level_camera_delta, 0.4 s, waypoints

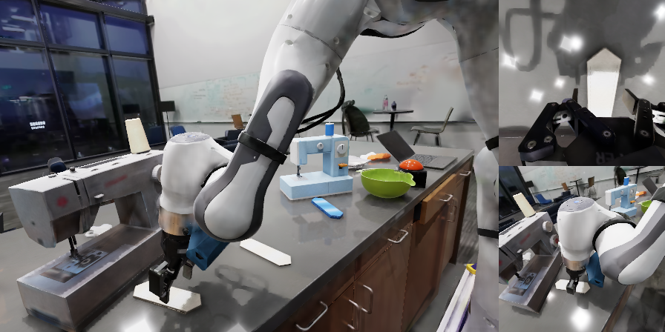R -187 382 451, -23 97 10, -41 0 -91, 72. Camera 414, -2 25 97, 100 7 0

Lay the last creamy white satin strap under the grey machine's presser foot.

R581446544498517497501
